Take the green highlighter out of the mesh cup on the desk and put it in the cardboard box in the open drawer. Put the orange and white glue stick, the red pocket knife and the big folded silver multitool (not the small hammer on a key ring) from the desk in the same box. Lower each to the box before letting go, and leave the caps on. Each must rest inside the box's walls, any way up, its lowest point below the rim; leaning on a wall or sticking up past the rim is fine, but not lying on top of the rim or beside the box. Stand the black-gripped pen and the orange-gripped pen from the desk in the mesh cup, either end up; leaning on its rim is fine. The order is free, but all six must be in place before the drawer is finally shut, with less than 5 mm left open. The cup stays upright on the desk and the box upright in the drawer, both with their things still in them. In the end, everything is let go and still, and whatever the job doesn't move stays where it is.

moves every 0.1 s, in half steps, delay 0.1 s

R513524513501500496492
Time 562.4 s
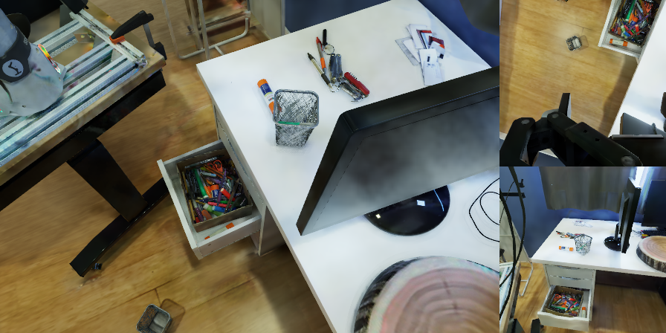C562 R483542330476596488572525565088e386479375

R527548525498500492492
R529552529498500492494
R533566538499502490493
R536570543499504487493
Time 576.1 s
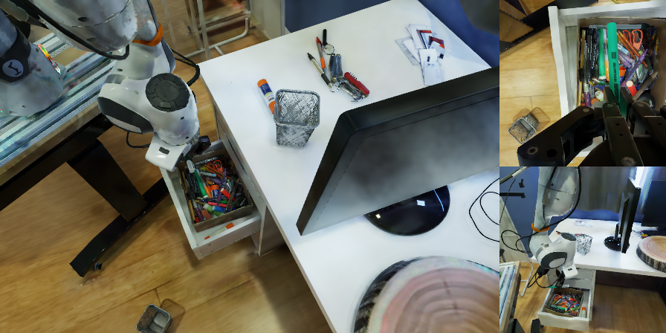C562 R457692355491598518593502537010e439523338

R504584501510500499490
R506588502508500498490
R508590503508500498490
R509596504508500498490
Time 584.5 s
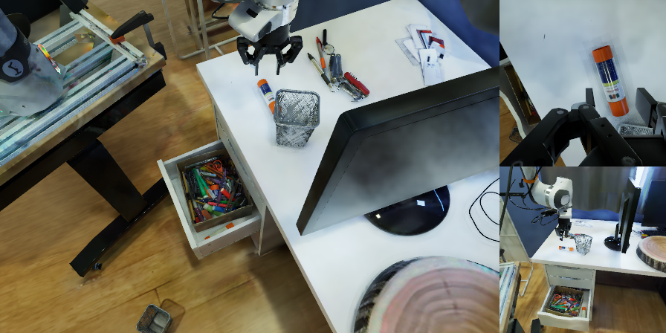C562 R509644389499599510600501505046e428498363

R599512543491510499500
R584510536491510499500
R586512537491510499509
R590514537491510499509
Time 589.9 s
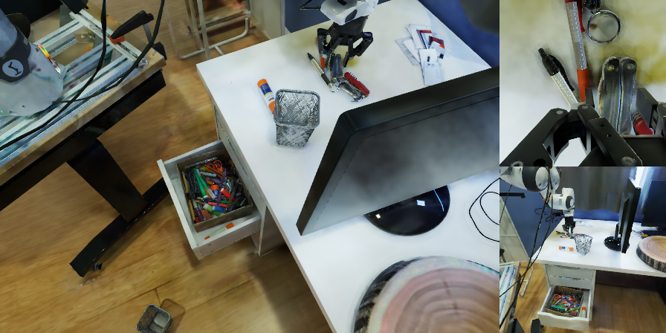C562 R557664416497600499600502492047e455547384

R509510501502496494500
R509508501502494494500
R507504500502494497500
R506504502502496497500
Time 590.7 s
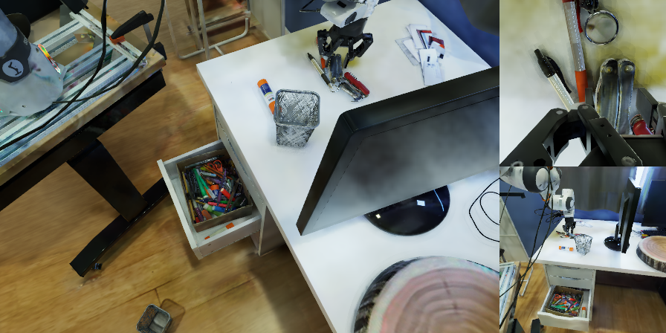C562 R558665416499600500600501493046e455548384

R498506499500498500460
R497504501500500500466
R496496499500500500467
R496496499500500500468
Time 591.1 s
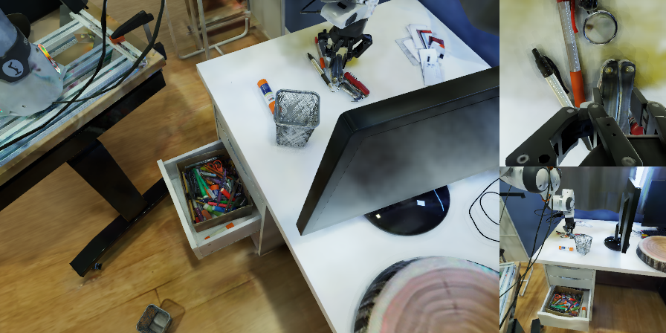C562 R558666416500600500600500494033e455548384

R496496499500500500468
R496496499
R496496499
R496496499
R496496499
R496496499
R496496499
R496496499
R496496499
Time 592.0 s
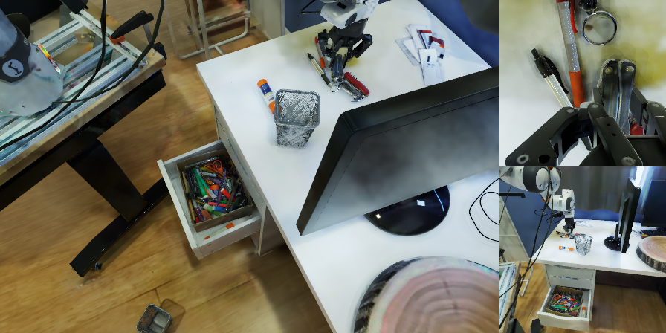C562 R559666416500600500600500495032e455548384

R496498499
R496498499
R496498499
R498498499
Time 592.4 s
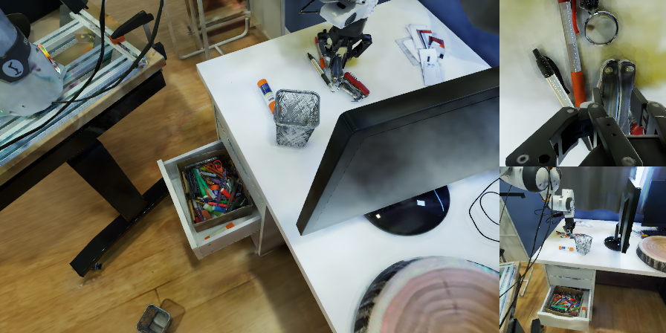C562 R558666416500600500600500495032e455547384

R498498499
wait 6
R497468498
R492438497
R482394495
R470362495
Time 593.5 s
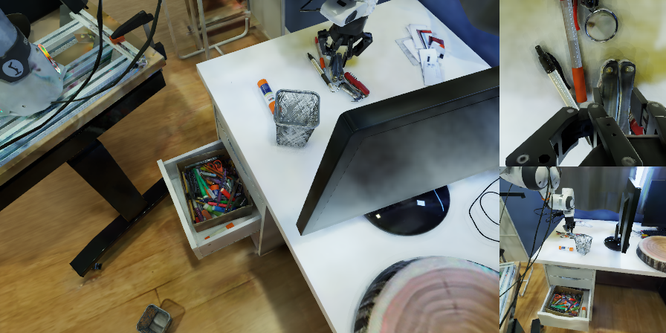C562 R558662415501600500600499495032e454544383

R439380491503498502490
R411412487504496505490
R389448483506496506490
R407474489506496502490
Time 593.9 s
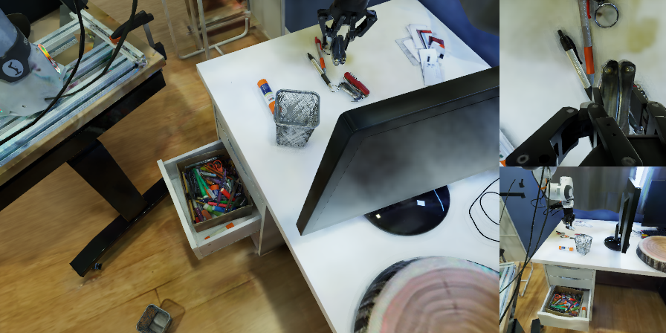C562 R553647413500600499600500496032e450529381

R408488490507496500490
R409490493508494498490
R403490492508494498490
R422486495508494498490
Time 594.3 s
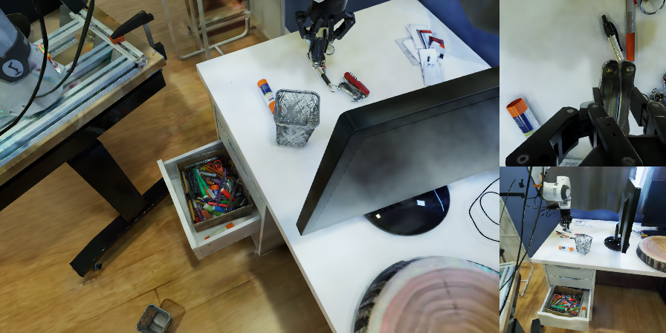C562 R541646410499600499600501497032e445518377

R423482493509492497490
R423480490509492497490
R417480489509490497490
R433480492509492497490
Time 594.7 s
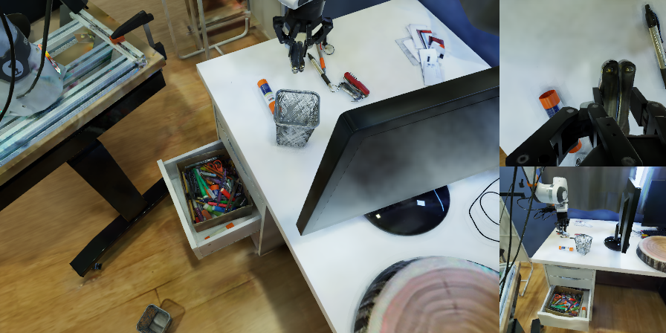C562 R526647406498600501600502500032e439509374

R433480490508492495490
R434480488509492494490
R427480484509492494490
R443480489508492495490
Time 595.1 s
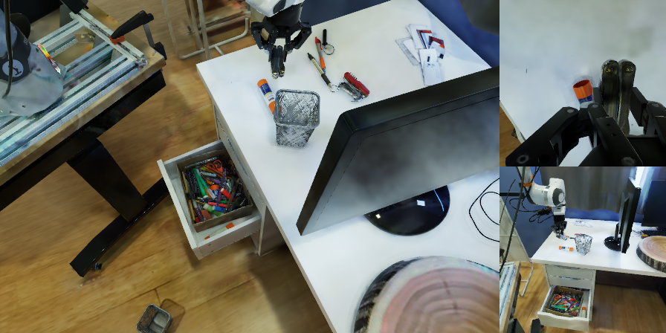C562 R514647402497600503600503503032e434502372

R443478484508492495490
R444478480509492494490
R439478477509492494490
R453478481507492493490
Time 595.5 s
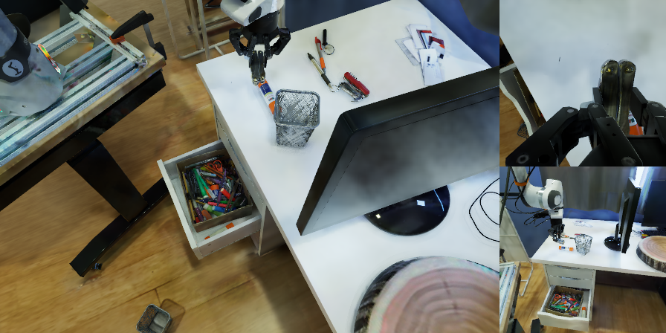C562 R502647397496600504600503506032e428497369

R453478477507492493490
R454476475507492493490
R449478469507490493490
R464478474507492493490
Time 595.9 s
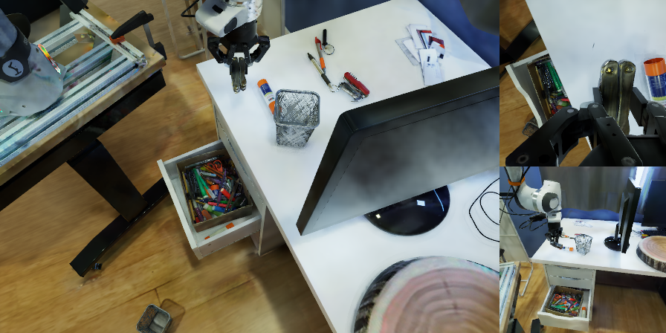C562 R490647391496600506600504508032e422493367

R465478470507492493490
R464478467505492492490
R459478461505490492490
R471478467505492492490
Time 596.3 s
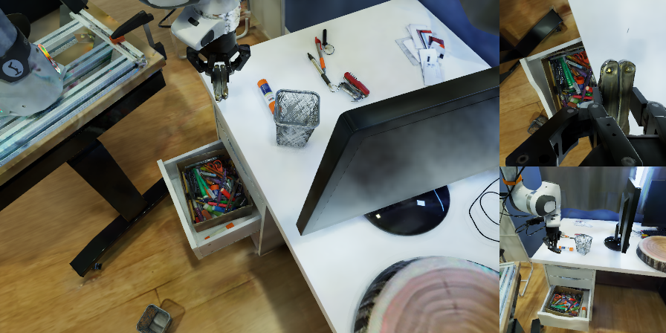C562 R479647385495600508599504511032e416489365

R471480464505490492490
R471484460504490491490
R467488455504490491490
R481488464504490491490
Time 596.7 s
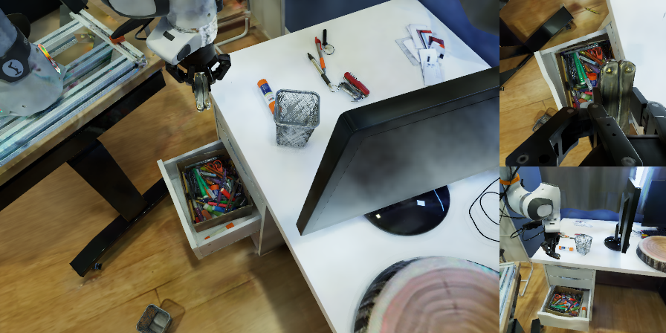C562 R469647378494599510599504514032e411487363

R484500463504490491490
R484512463504488491490
R480524458505488492490
R492522468505490492490
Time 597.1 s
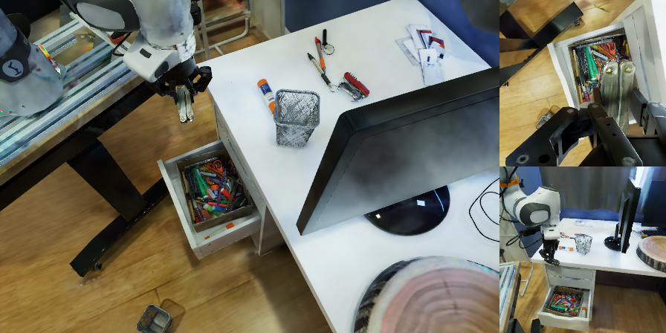C562 R461649371494599511598504517032e408486362

R503540473505490492490
R511558476505490492490
R511578479507488493490
R518572488507488493490
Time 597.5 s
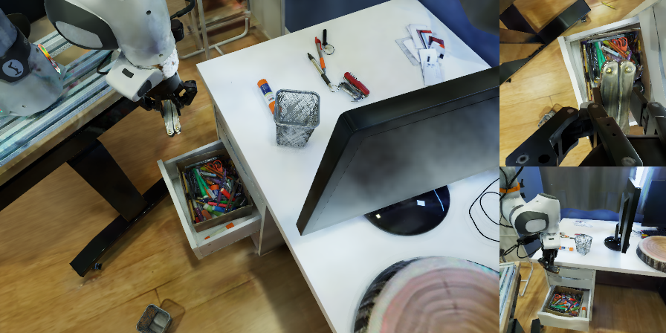C562 R452654365494599512598503520032e410488357

R526582493506488494490
R535592497506488494490
R543604497506486494490
R547592497504488493490
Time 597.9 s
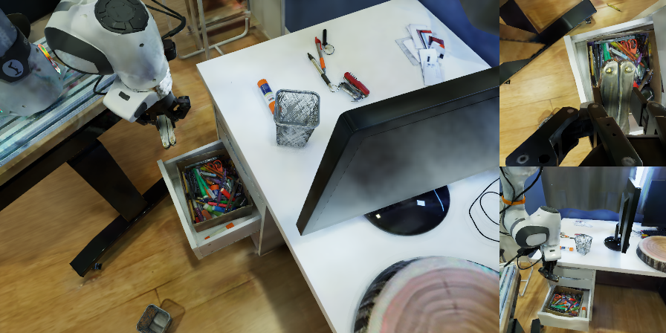C562 R448664363493599515597503523032e420495350

R547600497504488493490
R547606497503488495490
R549616498503488495490
R549602498503488495490
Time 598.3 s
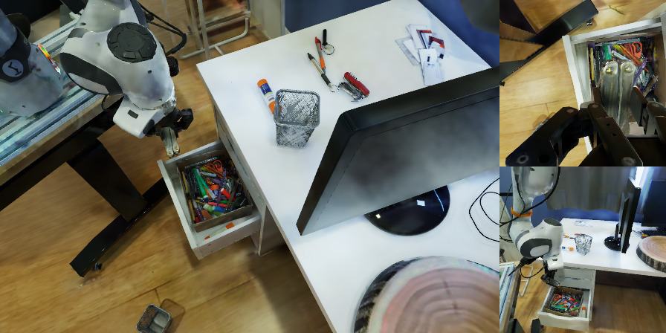C562 R448675363493598516596503526032e430506345

R546608499503488495490
R544612498503488495490
R543620497503488495490
R543606497502490494490
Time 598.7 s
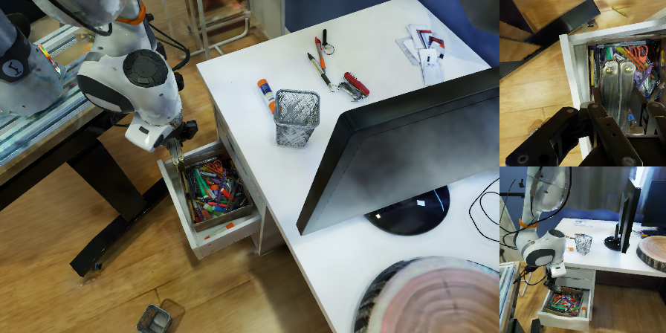C562 R449687363491598518596503529032e438518342

R543612497502490494490
R542616498502490494490
R543624500502490494490
R540608500500490493490
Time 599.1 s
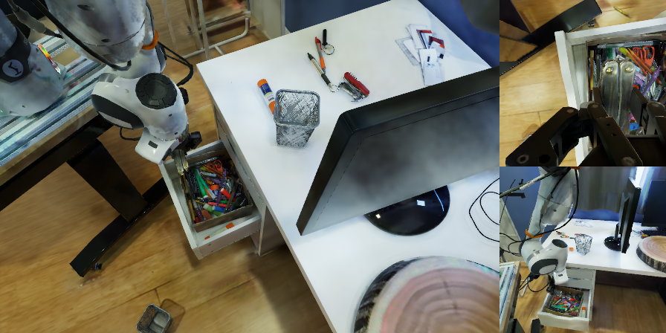C562 R449699363490598520595503531032e443530339

R540612500500490493490
R542616501500492493490
R544624502500492493490
R542610501500492493490
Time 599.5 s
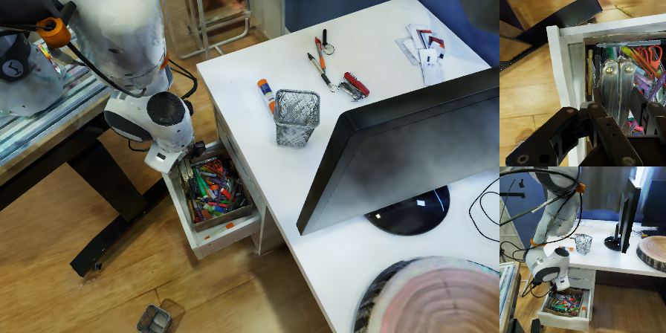C562 R451711364490597520595503532032e447543338

R541614503497494493490
R540612505497494493490
R540610505497494493490
R540604505497494493490
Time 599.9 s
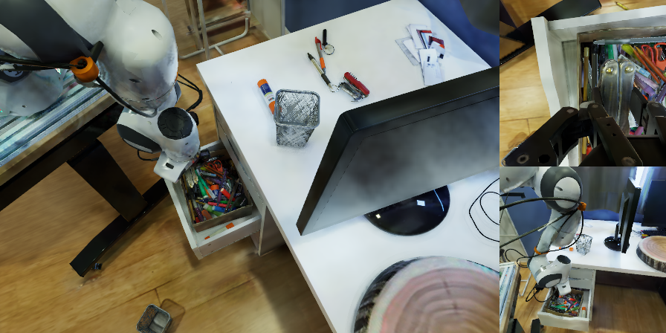C562 R453723364490597520594503533032e449554338

R534588503499494494490
R532576502499494494490
R529568500499494494490
R528560501499494494490
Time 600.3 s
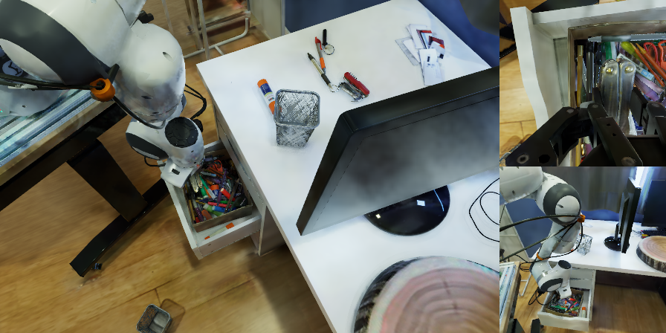C562 R454731365491598520594502533032e449563339

R525554502499494494490
R524552504498494496490
R524550504499494497490
R522548503499494497490
